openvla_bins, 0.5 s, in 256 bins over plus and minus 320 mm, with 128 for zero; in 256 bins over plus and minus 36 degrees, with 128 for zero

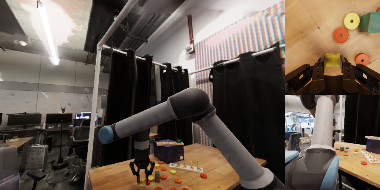R 1 433 591, 3 99 -14, 100 -4 -3, 29. Camera 392, -2 -99 14

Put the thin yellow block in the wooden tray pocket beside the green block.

147 100 158 128 126 129 1
